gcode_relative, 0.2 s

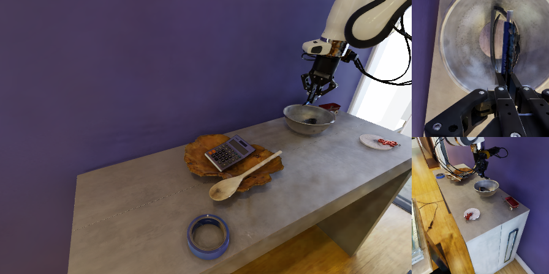R 580 44 148, 11 1 -99, -98 -16 -11, 11. Camera 152 761 446, 74 -42 -53, -51 -86 -2

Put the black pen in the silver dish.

G91 G1 X1.7 Y-5.3 Z-3.4 A-0.1 B-0.3 C0.3 S0.0
